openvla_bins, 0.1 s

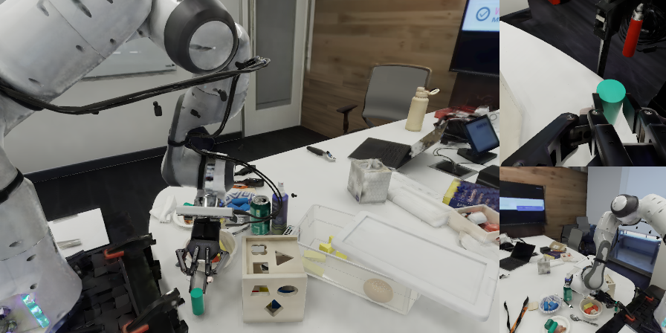R -120 286 712, -6 85 -52, -100 -2 7, 27. Camera 636, -1 -90 -44

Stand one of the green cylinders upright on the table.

128 130 129 128 128 128 0
